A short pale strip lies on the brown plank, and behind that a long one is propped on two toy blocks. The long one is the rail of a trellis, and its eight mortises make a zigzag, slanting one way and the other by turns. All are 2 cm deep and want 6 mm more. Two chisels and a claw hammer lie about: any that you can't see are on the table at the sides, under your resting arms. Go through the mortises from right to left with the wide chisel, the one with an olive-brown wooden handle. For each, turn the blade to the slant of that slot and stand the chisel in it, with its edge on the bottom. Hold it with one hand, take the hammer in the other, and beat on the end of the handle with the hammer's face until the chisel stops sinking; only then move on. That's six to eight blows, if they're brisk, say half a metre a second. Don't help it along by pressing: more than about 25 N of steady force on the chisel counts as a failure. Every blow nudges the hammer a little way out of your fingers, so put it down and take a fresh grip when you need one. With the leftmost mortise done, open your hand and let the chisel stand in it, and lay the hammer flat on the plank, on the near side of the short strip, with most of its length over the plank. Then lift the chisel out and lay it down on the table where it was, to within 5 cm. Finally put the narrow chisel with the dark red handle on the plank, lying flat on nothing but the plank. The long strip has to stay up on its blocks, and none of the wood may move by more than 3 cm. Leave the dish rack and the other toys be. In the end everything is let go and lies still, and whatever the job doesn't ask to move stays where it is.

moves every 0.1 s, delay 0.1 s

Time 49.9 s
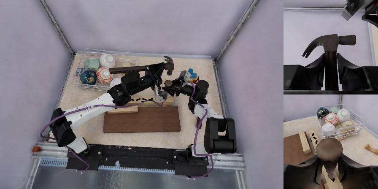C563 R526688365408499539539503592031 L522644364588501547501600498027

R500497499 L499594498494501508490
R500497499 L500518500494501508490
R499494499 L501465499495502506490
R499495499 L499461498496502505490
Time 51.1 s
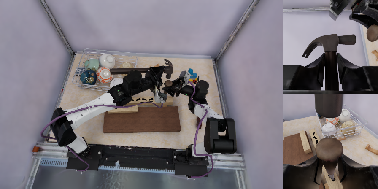C563 R526688365408498538538502592031 L523651365588511546492599492027

R500496501 L494483495
R500497502 L494484495
R501499502 L493483495
R501499502 L494483496502501498490
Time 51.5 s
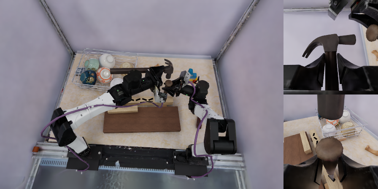C563 R526687364408498538538502592031 L523651365588512546491599491027

R501500502 L494483496502501498490
R501500502 L495484495502501498490
L496486496502501497490
L498493498
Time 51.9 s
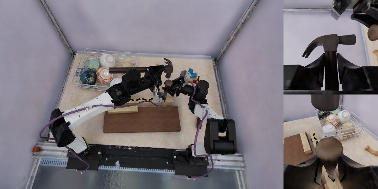C563 R526687365408498538538502592031 L521647363588510546493599493027

hold
L503506502
L503507503
L503507503
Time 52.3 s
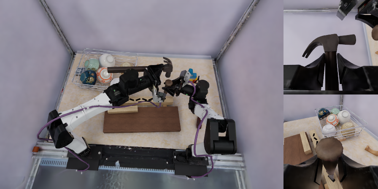C563 R526687365408498538538502592031 L521645363589508545494600493027

L502506503
L502506503
L502506503
L502506503
L502506503
L502504502
L501501501
L500499499
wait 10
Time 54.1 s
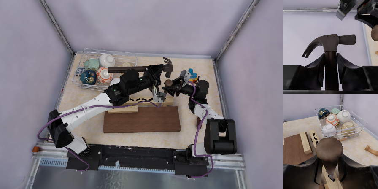C563 R526687365408498538538502592031 L521646363589509545494600493027

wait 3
R500503501
R500505502499500500490
R500508503498500500490
R499510503497500500490
R499509503
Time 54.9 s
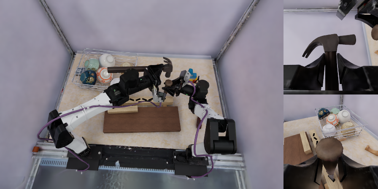C563 R526688365408499538538503592031 L521646363588509546493600493027

R500506502
R500504502
R500503502
R500503501
R500503502
R500503501
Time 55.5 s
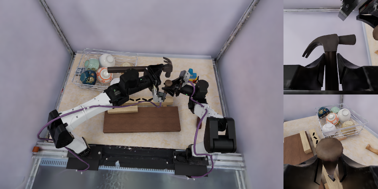C563 R526689365408499538538504592031 L521646363588509546493600493027

R500502501
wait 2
R500503501 L503493502504500498490
R500504501 L507488504507500497490
R500504501 L507488504506500497490
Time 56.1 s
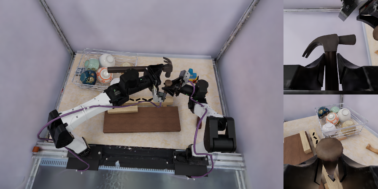C563 R526689366408499538538504592031 L521645363588509546494600493027

R500504501 L506489504506500497490
R500504500 L507554505505500498490
R500504500 L508620505504500500490
R500504499 L507565504
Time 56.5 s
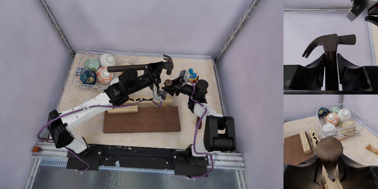C563 R526689366408499538538505592031 L521647363589498546502600500027

R500504499 L505484503499500506490
R500504499 L503429502
R499504499 L499434497503500499490
R499504499 L497533496
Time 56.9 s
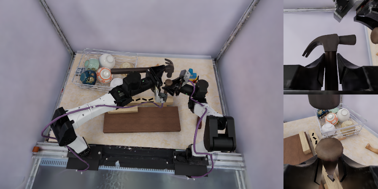C563 R526689366408499539539505592030 L523638365588497547503600501027

R499504499 L501635499496500507490
R499504499 L506607503494501510490
R500504499 L508537505493501512490
R500504499 L504464503498501505490
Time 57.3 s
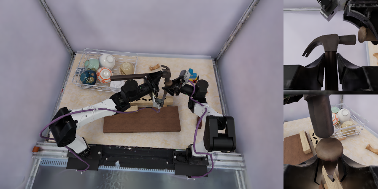C563 R526689366408498539539504592031 L522662364588504547497600497027

R499504498 L500443498
R499503498 L497458495
R499502498 L497482494499501503490
R500502498 L499498496497501506490
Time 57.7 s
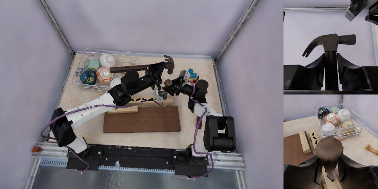C563 R526689366408498538538503592030 L522642365588498547502600501027

R500502499 L500502497497501506490
R500502499 L500500497498501504490
R500502499 L500496497
R501502499 L500497497
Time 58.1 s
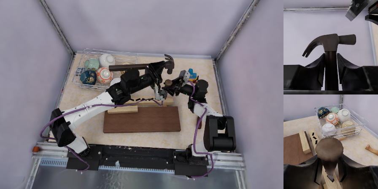C563 R526689366407498538538503592030 L522642365588503547498600498027

R501502499 L500498498
R500502499 L500499498
R500502499 L500499498
R500502499 L500499498
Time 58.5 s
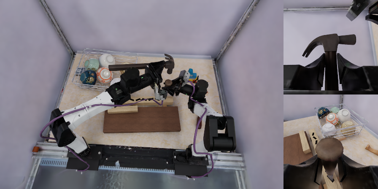C563 R526689366407498538538503592030 L522642365588504547497600497027

R500502499 L500498498
R501502499 L500498498
R501502499 L500498498
R500502499 L500498498
